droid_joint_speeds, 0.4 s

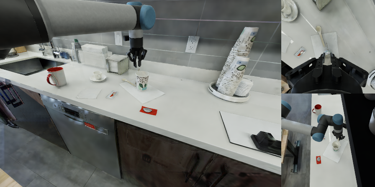R joints -202 -47 44 -93 -89 -72, 799 -173 163, 10 -3 -99, 76 -64 9, 20. Camera 155 -443 385, 79 30 -53, 37 -93 3

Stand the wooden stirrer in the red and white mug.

[-0.12, -0.04, 0.08, -0.02, 0.30, 0.94, 0.76]
